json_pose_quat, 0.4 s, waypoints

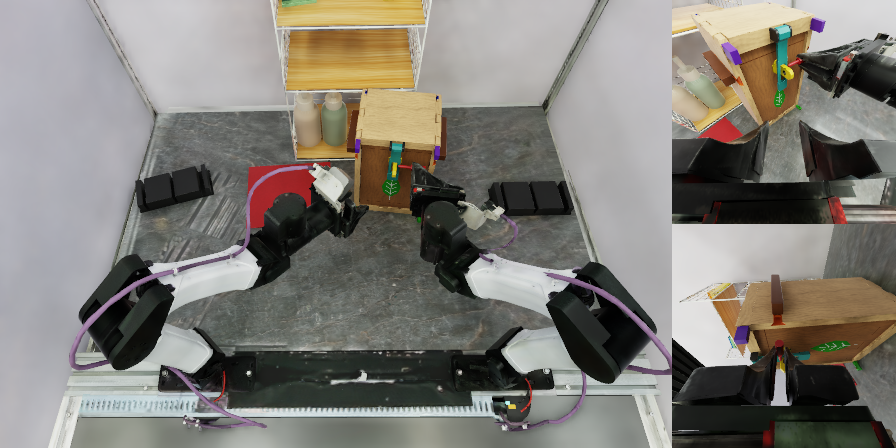R 361 -141 213, 99 -13 -7, -7 2 -100, 11. L 304 -7 193, 68 -73 -11, -73 -68 0, 45. Camera -189 12 955, 50 2 -87, 0 -100 -3
{"right": {"position": [0.361, -0.141, 0.213], "rotation": [0.451, -0.478, 0.555, -0.510], "gripper": 0.011}, "left": {"position": [0.304, -0.007, 0.193], "rotation": [0.267, 0.684, -0.296, 0.611], "gripper": 0.045}}

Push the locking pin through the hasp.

{"right": {"position": [0.361, -0.135, 0.206], "rotation": [0.443, -0.489, 0.555, -0.507], "gripper": 0.000}, "left": {"position": [0.304, -0.008, 0.192], "rotation": [0.265, 0.686, -0.296, 0.610], "gripper": 0.046}}
